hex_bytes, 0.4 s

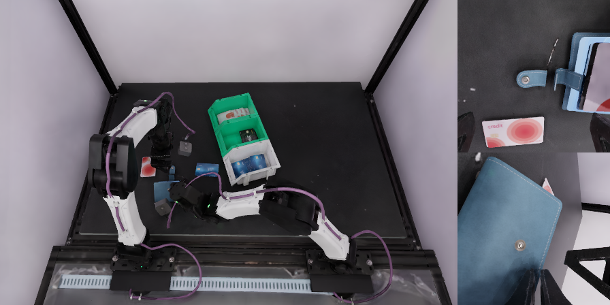R -206 899 406, -59 51 63, -36 -86 36, 4. L -242 891 506, 1 99 -12, 6 -12 -99, 86. Camera 970, -2 86 51, 100 2 0

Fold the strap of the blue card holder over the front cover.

8117538197F17E2811F2A8017FD7F5800800800010
